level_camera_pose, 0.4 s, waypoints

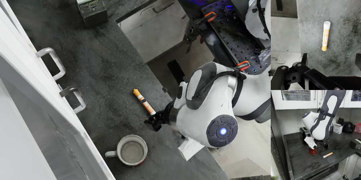R 76 920 230, -27 89 36, -80 0 -60, 88. Camera 1056, 0 95 30, 100 0 0
R519730308473589536420500440088

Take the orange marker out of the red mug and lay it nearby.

hold
